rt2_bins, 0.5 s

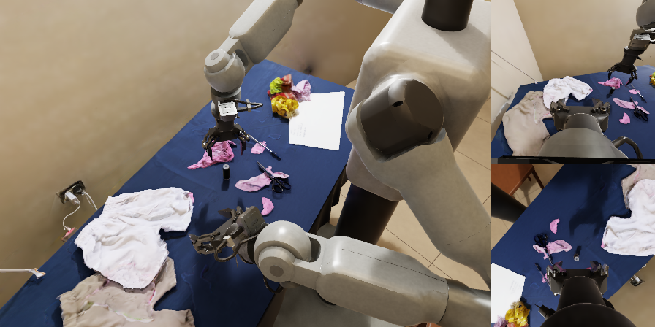R 413 78 105, 0 0 -100, 70 71 0, 89. L 292 346 194, 79 -19 -59, -23 -97 0, 89. Camera -29 694 935, 34 -56 -75, -85 -52 0

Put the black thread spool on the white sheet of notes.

0 130 129 91 126 129 128 123 128 128 128 128 128 128 0
